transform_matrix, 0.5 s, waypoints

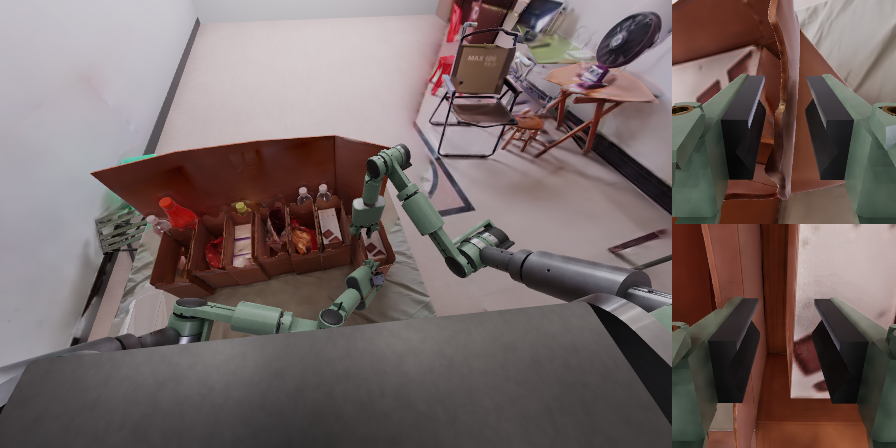R 523 -143 190, -1 0 -100, 9 -100 0, 28. L 389 -172 177, 56 -52 -65, -82 -21 -54, 21. Base. Head -6 57. Camera 109 -4 926, 54 -5 -84, -10 -100 -1
right matrix: 0.996 0.090 -0.010 0.523 0.090 -0.996 0.001 -0.143 -0.010 -0.002 -1.000 0.190; gripper: 0.028
left matrix: -0.146 -0.816 0.559 0.389 -0.829 -0.207 -0.519 -0.172 0.539 -0.540 -0.646 0.177; gripper: 0.021
base: 0.000 0.000 0.000
head: -0.100 1.000

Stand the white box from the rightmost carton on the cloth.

right matrix: 0.996 0.089 -0.002 0.523 0.089 -0.996 0.006 -0.141 -0.001 -0.006 -1.000 0.184; gripper: 0.075
left matrix: -0.300 -0.614 0.730 0.381 -0.863 -0.152 -0.483 -0.177 0.407 -0.774 -0.484 0.171; gripper: 0.010
base: -0.001 0.000 0.001
